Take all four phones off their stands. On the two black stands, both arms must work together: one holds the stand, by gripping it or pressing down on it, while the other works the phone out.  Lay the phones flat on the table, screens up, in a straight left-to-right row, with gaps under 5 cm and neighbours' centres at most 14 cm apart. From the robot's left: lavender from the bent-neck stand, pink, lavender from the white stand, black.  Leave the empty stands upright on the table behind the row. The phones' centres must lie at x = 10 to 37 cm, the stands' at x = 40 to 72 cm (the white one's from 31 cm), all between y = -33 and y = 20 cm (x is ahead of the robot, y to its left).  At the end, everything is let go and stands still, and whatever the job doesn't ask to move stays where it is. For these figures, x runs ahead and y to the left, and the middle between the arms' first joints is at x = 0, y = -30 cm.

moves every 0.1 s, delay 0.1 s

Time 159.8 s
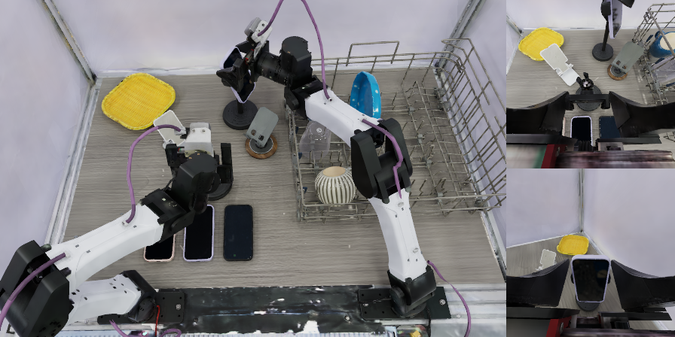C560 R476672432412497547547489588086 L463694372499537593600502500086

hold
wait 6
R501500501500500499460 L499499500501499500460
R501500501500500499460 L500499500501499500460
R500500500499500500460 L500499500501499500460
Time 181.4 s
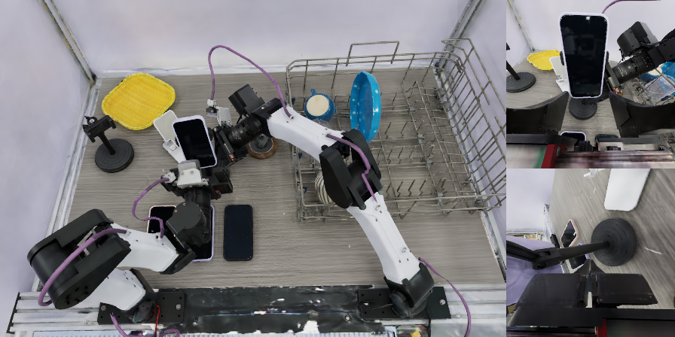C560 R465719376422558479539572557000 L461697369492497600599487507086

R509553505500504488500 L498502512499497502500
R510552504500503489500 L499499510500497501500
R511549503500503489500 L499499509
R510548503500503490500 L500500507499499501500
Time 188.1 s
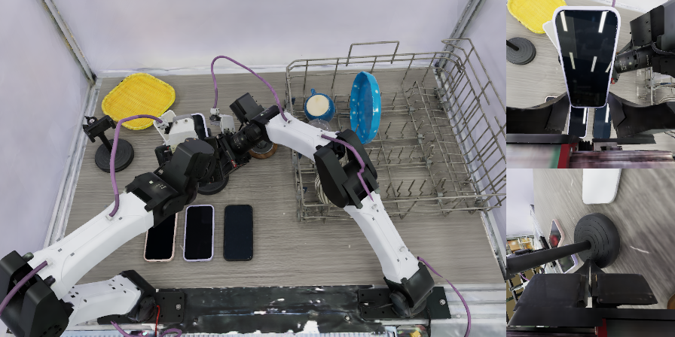C560 R466729378425564482546569556000 L459692366495558582599491513075

R511539500499502490500 L500499500500500500512
R511539500499502490500 L499495503508498500511
R511539500499502490500 L496502500513496503500
R511540500499502490500 L495513496515496506500
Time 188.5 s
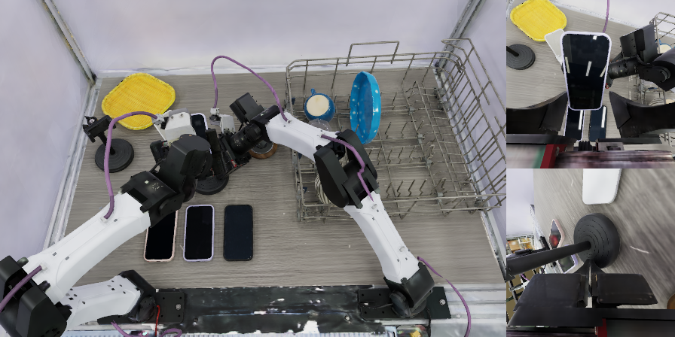C560 R466729378425564482545569556000 L460686369497550587598484513087

R511540500499502490500 L496523492515497508500
R511540500499502490500 L497528491510498510500
R511540500499502490500 L497531490506499510500
R511539500499502490500 L497534489502500511500
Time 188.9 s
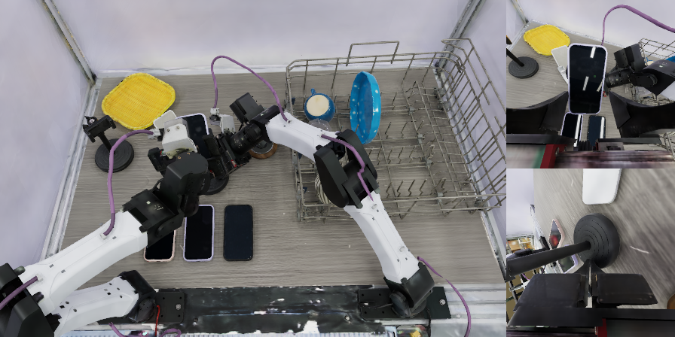C560 R466729378425564482545569556000 L460683368493531595597481514087

R511540500499502490500 L497536488500501511500
R511540500499502490500 L497536488497501511500
R511539500499502490500 L497537489495502511500
R511539500499502490500 L497537490493502511500
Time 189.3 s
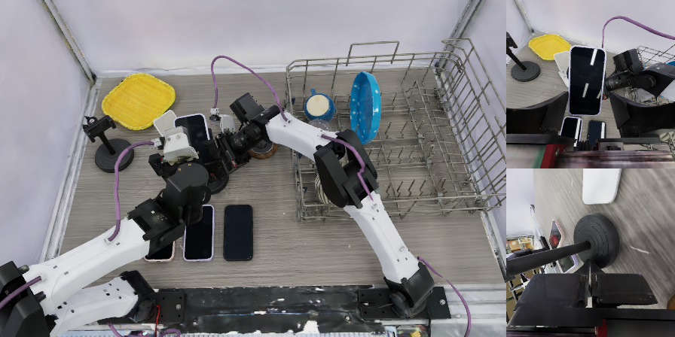C560 R466729378425564482545569556000 L460683368490523597597481514087

R511540500499502490500 L497537490492503511500
R511540500499502490500 L497538489491503511500
R511539500499502490500 L498538489491503511500
R511539500499502490500 L498537489491503511500
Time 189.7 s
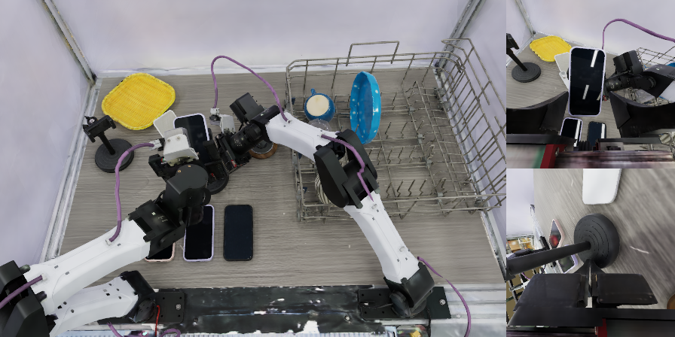C560 R466729378425564482545569556000 L459683368490522597597481515087

R511539500499502490500 L497533491491503510500
R511540500499502490500 L496524495493501508500
R511539499499502490500 L495515497495500506500
R511539500499502490500 L495508498497499504500
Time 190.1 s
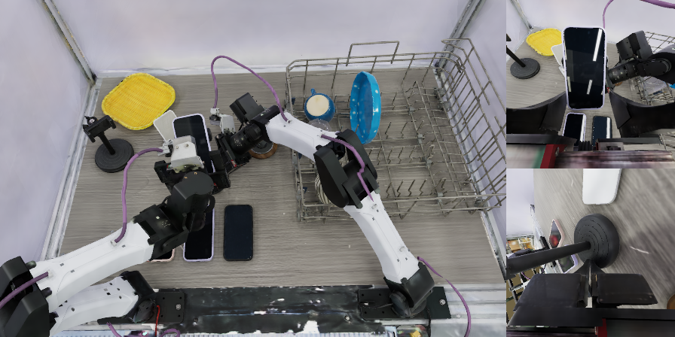C560 R466729378425564482545569556000 L460691366492527596599488512087

R511539500499502490500 L495503499
R511540499499502490500 L496501500
R511539499499502490500 L497499501
R511540499499502490500 L498498501
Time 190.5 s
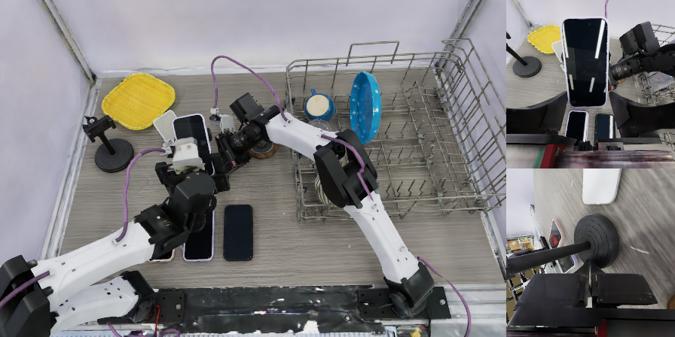C560 R466729378425564482545569556000 L460693365491530595599491512087

R511539500499502490500 L498498501
R511540499499502490500 L498498501
R511539500499502490500 L498498501
R511539499499502490500 L498498501
R511539500499502490500 L498498501
R511540500499502490500 L498498501
R511539500499502490500 L499498501
R511539499499502490500 L499498501
R511539500499502490500 L499498501
R511540500499502490500 L500498501
R511539499499502490500 L500498501
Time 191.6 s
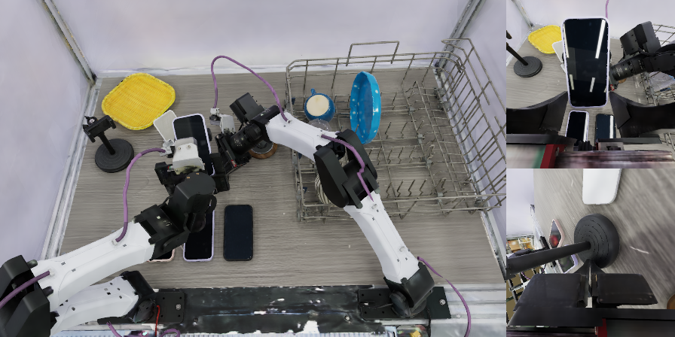C560 R466729378425564482545569556000 L459693365491529595599491512087

R511540499499502490500 L501498500501500499460
R511539500499502490500 L500498500501500499460
R511540500499502490500 L501498500501500499460
R511539500499502490500 L500498501501500499460
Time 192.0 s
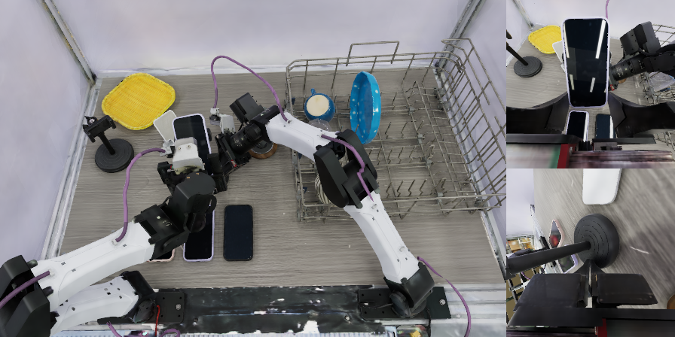C560 R466729378425564482545569556000 L459693365491529595599491512076

R511540499499502490500 L500498501500500499460
R511539499499502490500
R511539500499502490500
R511540500499502490500 L500500497495501500490
R511540499499502490500 L499501493490501501490
R511539499499502490500 L499498491484502500490
R511539500499502490500 L499495489480502500490
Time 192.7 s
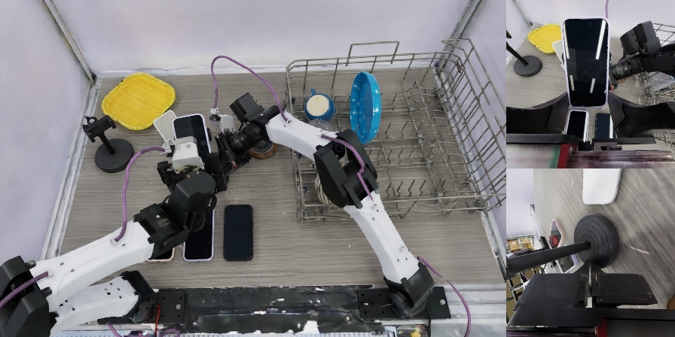C560 R466729378425564482545569556000 L459692365491532594599491512076

R511540500499502490500 L499493488478503499490
R511540499499502490500 L499492488477503499490
R511539500499502490500 L500492489477503498490
R511539500499502490500 L500491489477503498490
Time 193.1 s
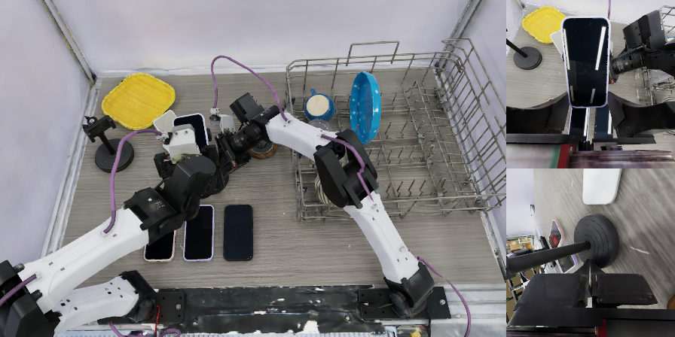C560 R466729378425564482545569556000 L459689363493549587599493512076

R511540499499502490500 L500491489478502498490
R511540499499502490500 L500490489478502497490
R511540499499502490500 L500489490478502497490
R511540499499502490500 L500488490478502497490
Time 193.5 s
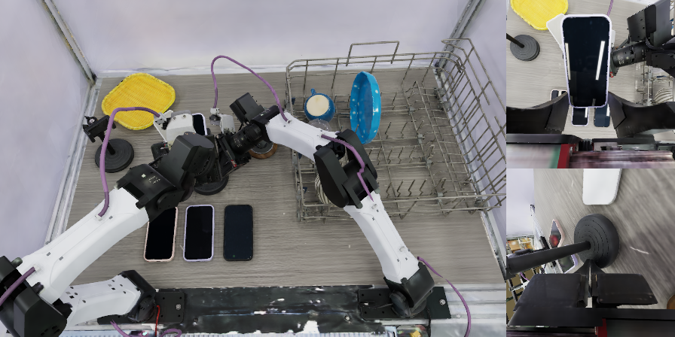C560 R466729378425564482545569556000 L459686362496565576599493512076

R511540499499502490500 L501487490478502497490
R512540499499502490500 L500487490478502497490
R512539499499502490500 L501487491478502496490
R512540499499502490500 L501487489478503496490
